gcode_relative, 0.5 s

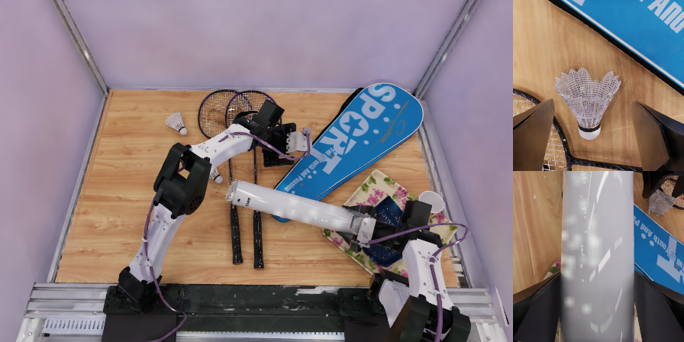R 196 -222 103, 44 84 -32, 83 -25 50, 64. L 452 -65 49, 21 -61 -77, -95 7 -31, 74. Camera -162 14 982, 50 0 -86, 1 -100 1

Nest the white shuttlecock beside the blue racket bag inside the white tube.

T1 G91 G1 X0.0 Y0.0 Z0.0 A0.0 B0.0 C0.0 S43.2
T2 G91 G1 X3.2 Y-7.6 Z-13.0 A0.0 B-0.1 C0.0 S74.4
